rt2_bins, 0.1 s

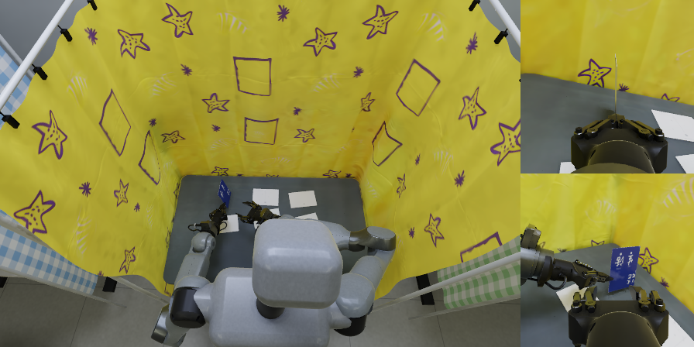R 471 140 155, 49 69 -54, 86 -49 15, 60. L 539 233 62, 90 -17 -40, -7 -96 26, 1. Camera -106 15 1444, 52 2 -86, 4 -100 -1

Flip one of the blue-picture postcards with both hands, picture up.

0 128 128 128 128 128 128 84 128 124 128 114 131 131 255
